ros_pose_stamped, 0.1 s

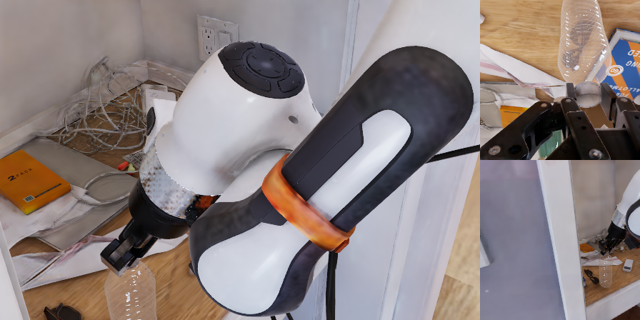R 602 80 200, 51 8 -86, -14 99 0, 31. Camera 175 398 704, 51 -64 -58, -78 -63 0
pose: {position: {x: 0.6016, y: 0.0804, z: 0.2004}, orientation: {x: -0.069, y: 0.961, z: 0.020, w: 0.266}}
gripper: {position: 0.0305}

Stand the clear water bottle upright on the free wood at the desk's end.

pose: {position: {x: 0.6009, y: 0.0646, z: 0.2427}, orientation: {x: -0.071, y: 0.963, z: 0.019, w: 0.260}}
gripper: {position: 0.0000}
